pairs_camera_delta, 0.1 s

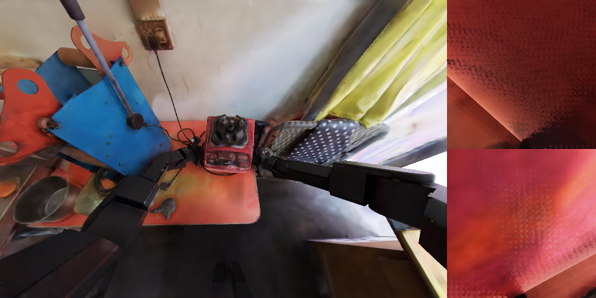R 129 48 712, -72 -22 66, 58 -72 39, 0. L -83 7 729, 72 -23 66, 62 64 -45, 0. Base. Camera 1381, 0 -50 -86

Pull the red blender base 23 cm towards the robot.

R: position x=+0 y=+8 z=-5 rotation rx=+0.2 ry=+0.2 rz=+0.2 | L: position x=+0 y=+9 z=-6 rotation rx=+0.2 ry=+0.3 rz=-0.1
